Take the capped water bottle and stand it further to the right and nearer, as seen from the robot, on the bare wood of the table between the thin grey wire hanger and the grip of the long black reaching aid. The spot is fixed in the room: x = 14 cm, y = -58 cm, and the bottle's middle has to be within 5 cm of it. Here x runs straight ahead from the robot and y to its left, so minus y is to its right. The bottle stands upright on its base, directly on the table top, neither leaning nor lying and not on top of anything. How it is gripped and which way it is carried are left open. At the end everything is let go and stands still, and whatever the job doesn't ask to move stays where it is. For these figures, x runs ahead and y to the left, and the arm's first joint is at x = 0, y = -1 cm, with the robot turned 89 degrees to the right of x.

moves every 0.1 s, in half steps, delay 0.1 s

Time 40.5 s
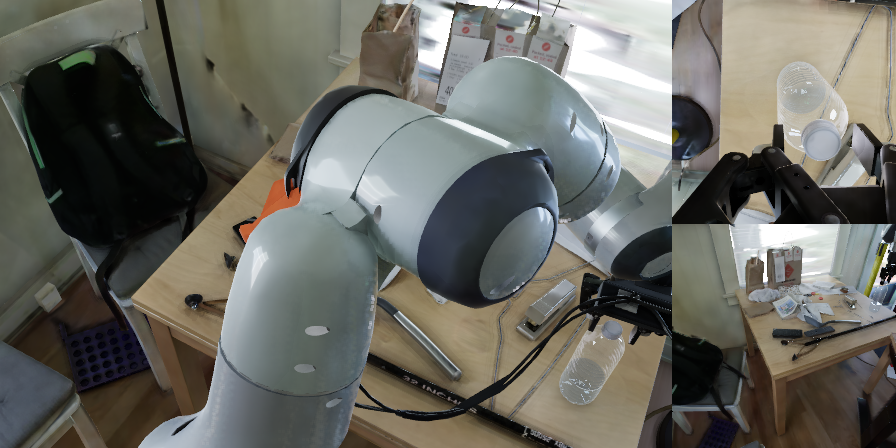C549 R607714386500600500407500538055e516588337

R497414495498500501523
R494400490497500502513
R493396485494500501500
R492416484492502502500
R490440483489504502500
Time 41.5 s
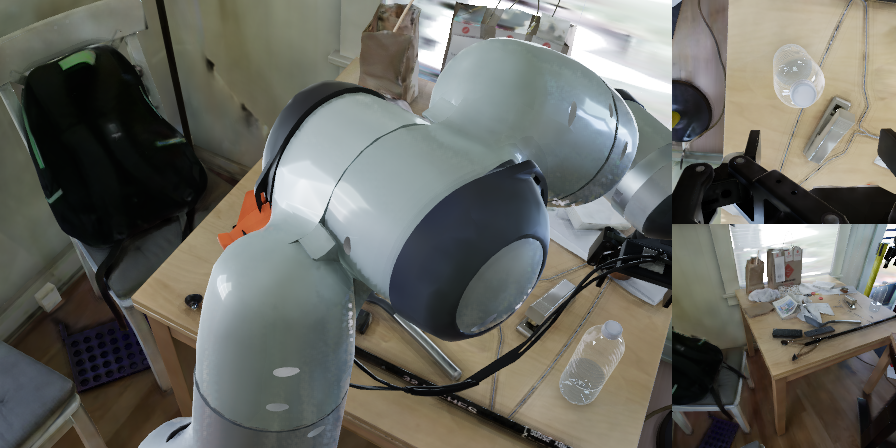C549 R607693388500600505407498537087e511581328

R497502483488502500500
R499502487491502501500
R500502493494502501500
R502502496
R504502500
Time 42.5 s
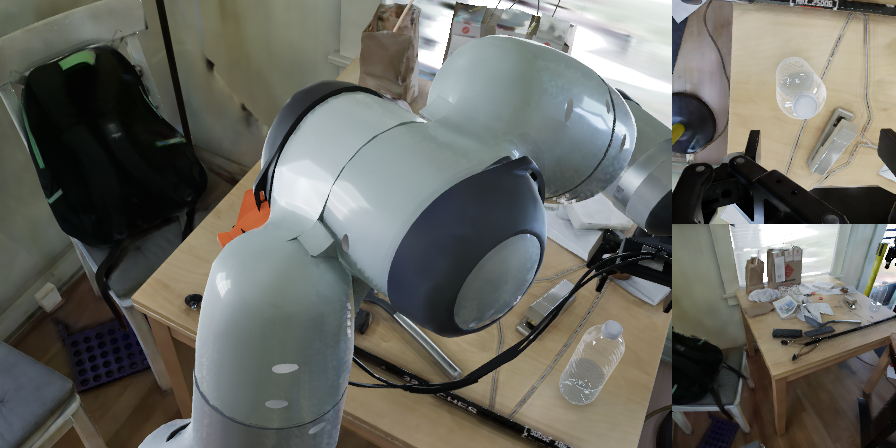C549 R606693385499600499407500538087e511582329

hold
hold
hold
hold
hold
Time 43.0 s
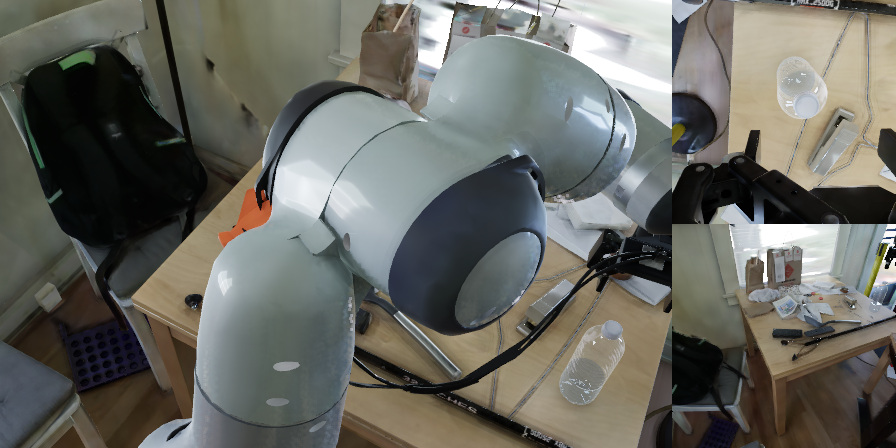C549 R606693386499600499407500538087e511582329

hold
hold
hold
hold
hold
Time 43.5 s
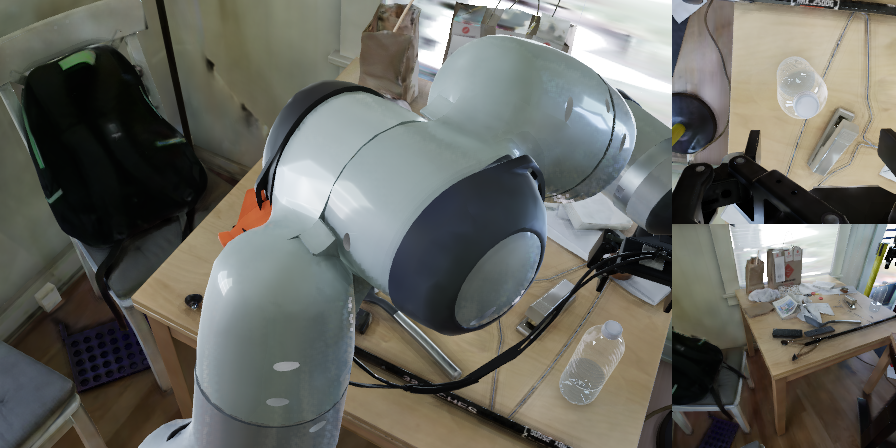C549 R606693386499600499407500538087e511582329

hold
hold
hold
hold
hold
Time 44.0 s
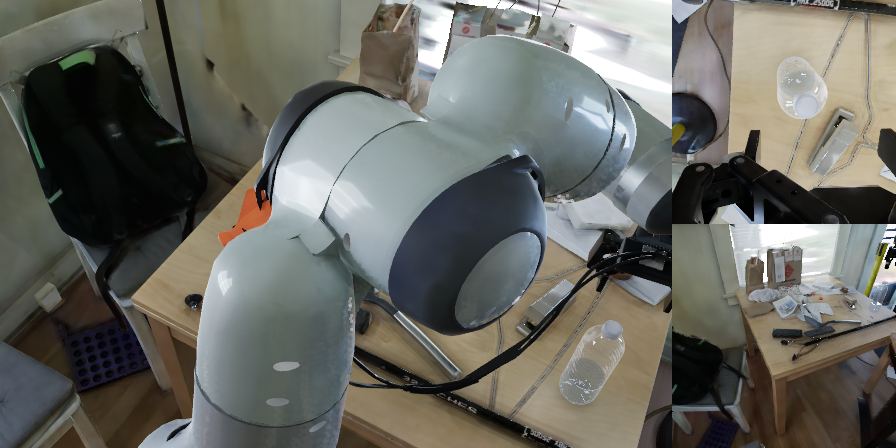C549 R606693386499600499407500538087e511582329

done
